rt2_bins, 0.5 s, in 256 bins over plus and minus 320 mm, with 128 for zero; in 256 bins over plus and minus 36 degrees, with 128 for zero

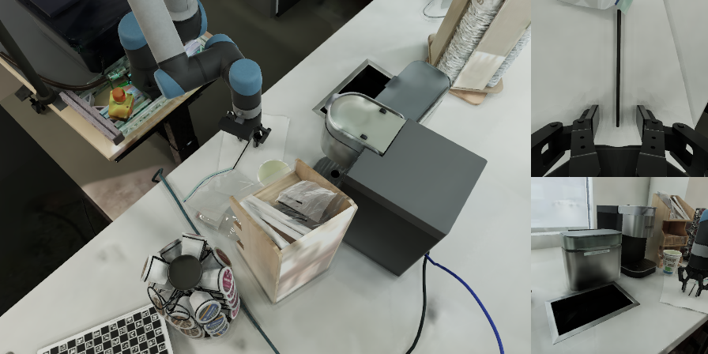R 451 -5 22, -1 0 -100, -96 -27 0, 40. Camera 935 -486 1105, -30 35 -89, 75 66 1

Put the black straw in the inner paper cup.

0 128 128 128 128 127 128 255
